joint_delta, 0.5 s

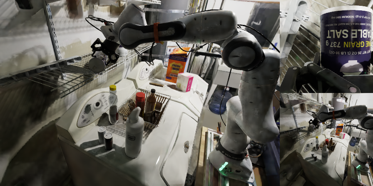R joints 22 14 -21 -90 12 142 -119, 781 46 357, 62 8 -78, -69 -42 -59, 83. Camera 266 655 624, 33 -79 -52, -91 -42 6

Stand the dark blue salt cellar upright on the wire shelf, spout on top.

R473487504543605437553460
